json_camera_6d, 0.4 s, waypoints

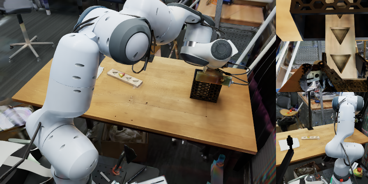R 348 -130 1097, 20 4 98, -96 -21 21, 52. Camera 805, 1 -75 -66
{"arm": {"position": [0.348, -0.130, 1.097], "rotation": [-0.210, 0.978, 0.005, -0.956, -0.207, 0.208], "gripper": 0.052}}

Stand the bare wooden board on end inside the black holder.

{"arm": {"position": [0.347, -0.124, 1.095], "rotation": [-0.207, 0.978, -0.006, -0.956, -0.202, 0.211], "gripper": 0.079}}
